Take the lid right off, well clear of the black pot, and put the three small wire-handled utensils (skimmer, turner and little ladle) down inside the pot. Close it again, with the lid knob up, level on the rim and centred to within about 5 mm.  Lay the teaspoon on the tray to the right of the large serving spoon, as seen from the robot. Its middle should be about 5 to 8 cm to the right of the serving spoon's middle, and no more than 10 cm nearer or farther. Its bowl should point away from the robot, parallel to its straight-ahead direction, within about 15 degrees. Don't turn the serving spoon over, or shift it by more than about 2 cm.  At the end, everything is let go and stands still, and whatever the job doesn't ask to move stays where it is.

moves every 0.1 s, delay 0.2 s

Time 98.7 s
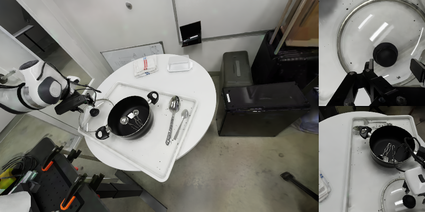C553 R352627351488599506411492454066e371467293

R497517507
R497516506
R497516505
R496517504
R496518504
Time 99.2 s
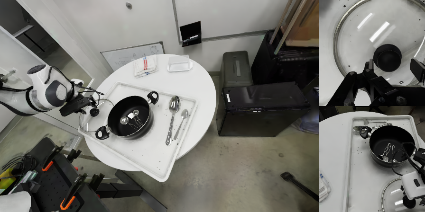C553 R352632352488599506411492454066e371472296

R496517504
R496514504
R496511503
R497509503
R497507503
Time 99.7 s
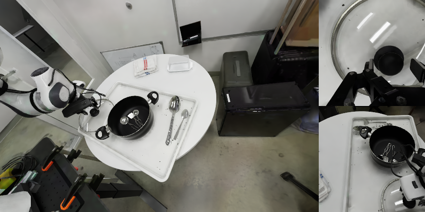C553 R351635352488599506412492454066e371474298

R497507503
R497507502
R497507502
R498505501
R499503501
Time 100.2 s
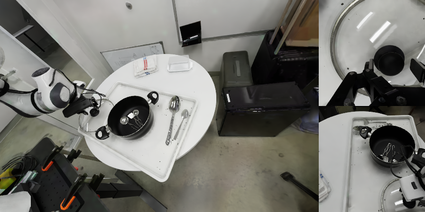C553 R351636353488599506411492455066e370475298

hold
hold
hold
hold
hold
